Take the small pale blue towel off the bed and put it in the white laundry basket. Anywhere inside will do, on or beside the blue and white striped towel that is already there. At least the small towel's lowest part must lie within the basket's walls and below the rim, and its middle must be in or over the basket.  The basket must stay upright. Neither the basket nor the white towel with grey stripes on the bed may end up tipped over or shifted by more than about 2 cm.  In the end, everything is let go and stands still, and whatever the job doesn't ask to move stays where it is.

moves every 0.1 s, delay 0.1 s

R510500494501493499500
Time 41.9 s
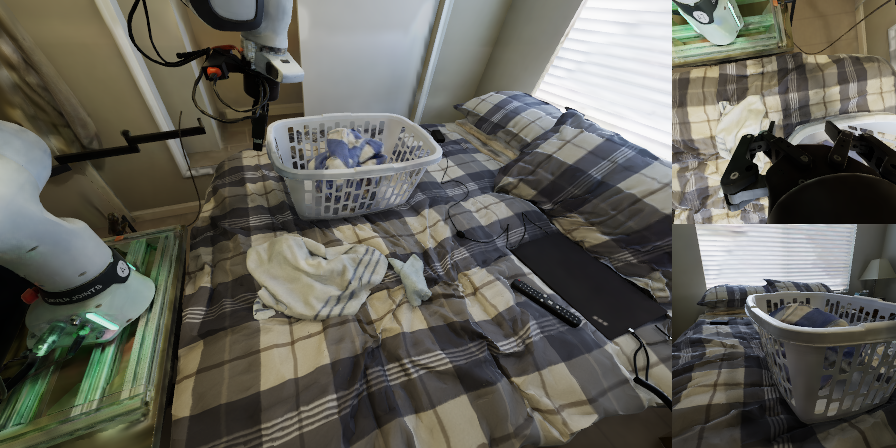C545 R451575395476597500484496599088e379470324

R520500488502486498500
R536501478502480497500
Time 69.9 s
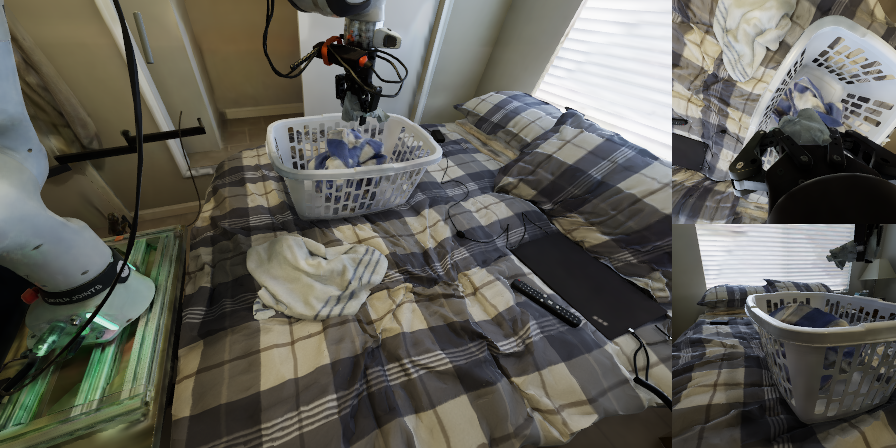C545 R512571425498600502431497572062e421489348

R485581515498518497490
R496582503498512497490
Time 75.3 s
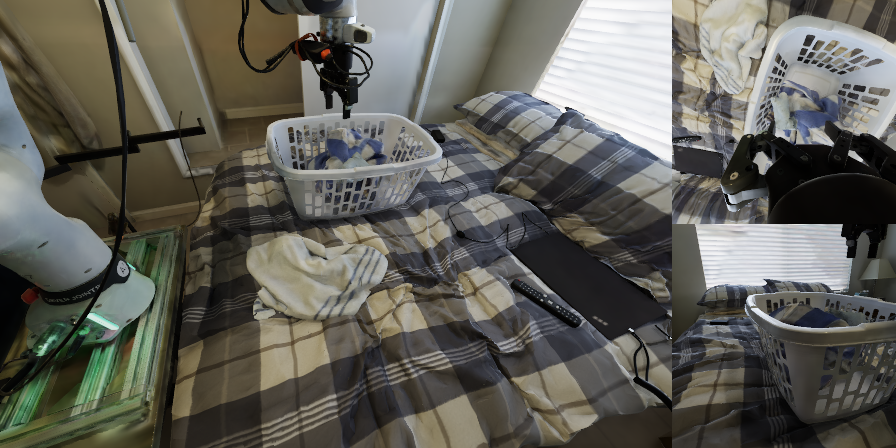C545 R501570431502600499445502584087e415485348

R493502503
R495502503
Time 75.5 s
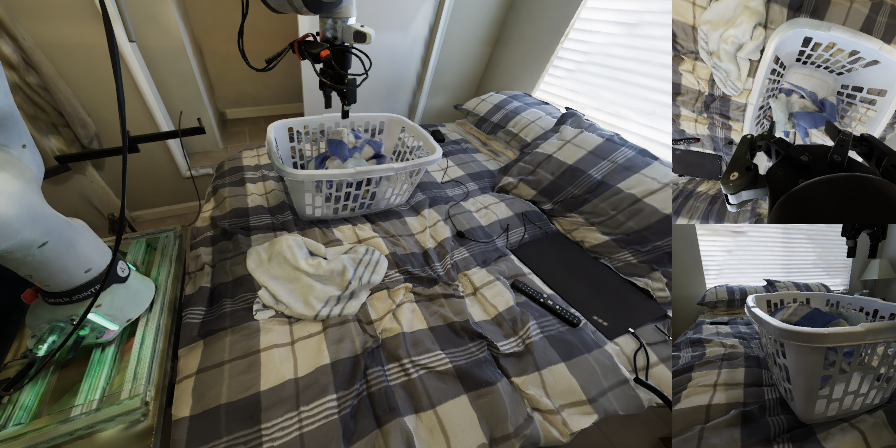C545 R501570431501600499445501584087e415485348

R497501501
hold
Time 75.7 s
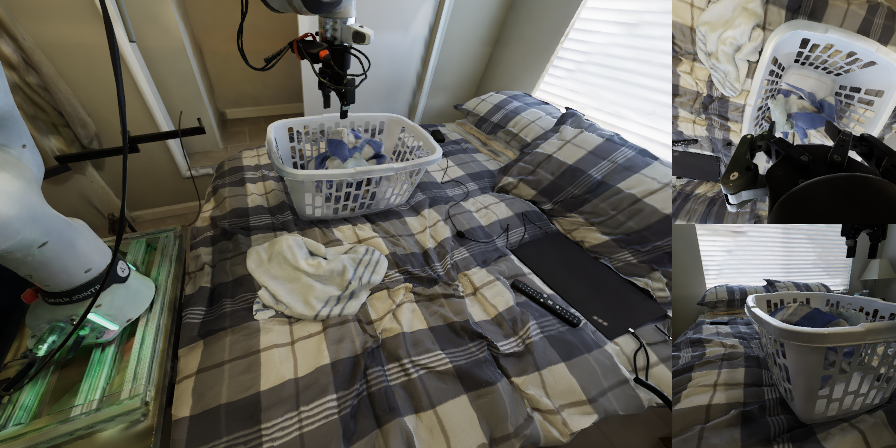C545 R500570432500600499446501584087e415485348

hold
hold
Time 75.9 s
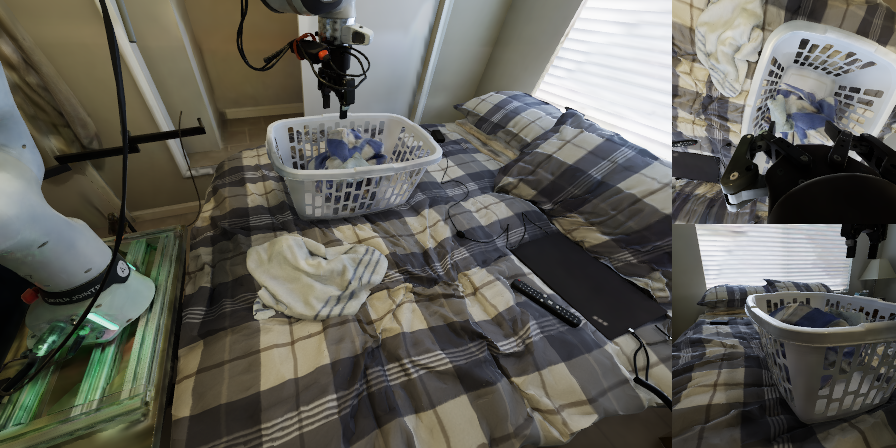C545 R500570432500600499446501584087e415485348

hold
hold
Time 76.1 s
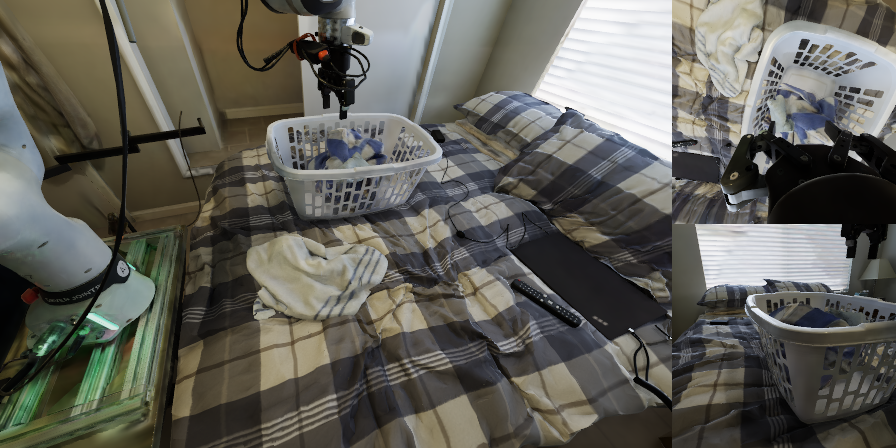C545 R499570431500600499446501584087e415485348

hold
hold
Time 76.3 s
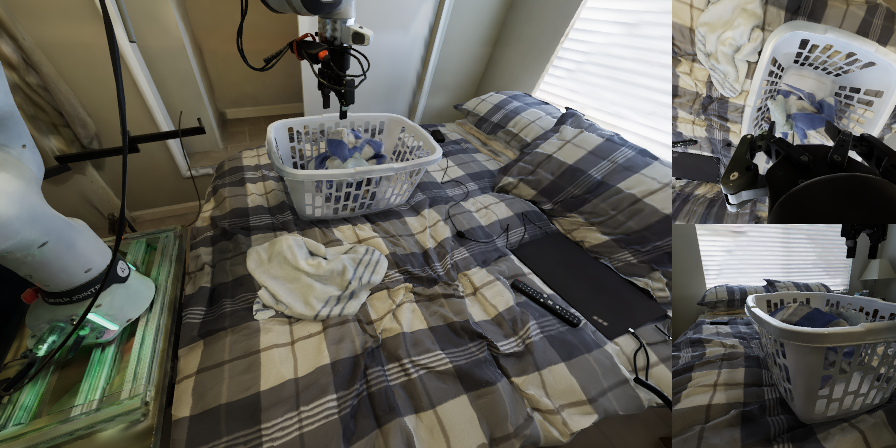C545 R499570431500600499446501584087e415485348

hold
hold
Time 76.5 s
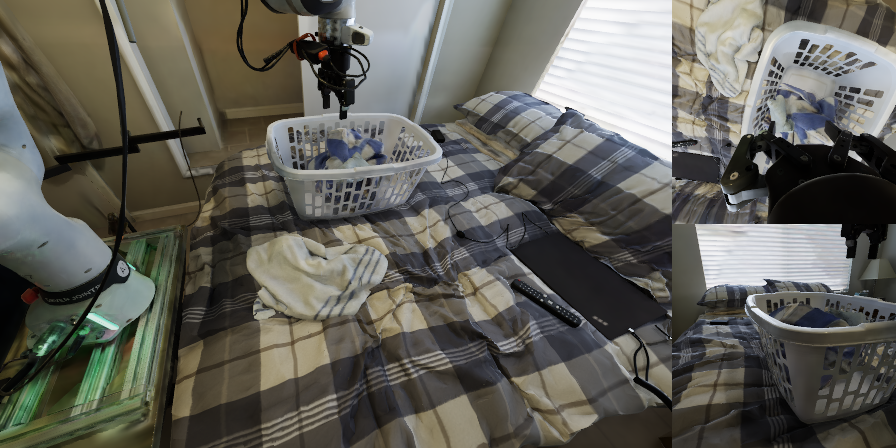C545 R499570431500600499446501584087e415485348

hold
hold
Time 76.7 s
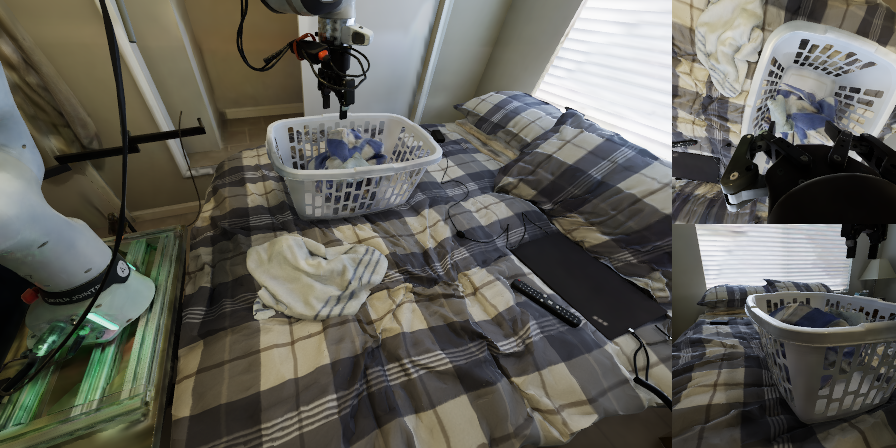C545 R499570431500600499446501584087e415485348

hold
hold
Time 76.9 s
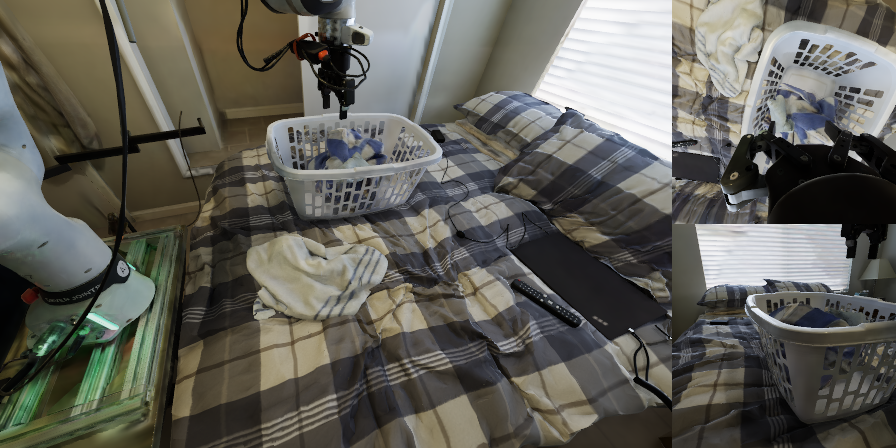C545 R499570431500600499446501584087e415485348

done
